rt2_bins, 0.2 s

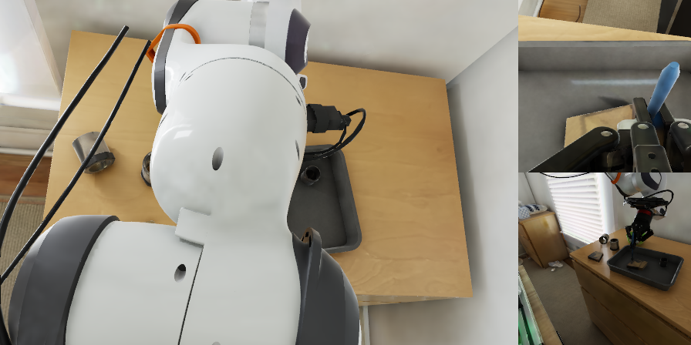R 506 -164 99, -71 -14 -69, -20 98 0, 7. Camera 287 4 850, 32 -20 -93, 4 -97 23

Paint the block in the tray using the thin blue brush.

0 128 128 128 128 128 128 255
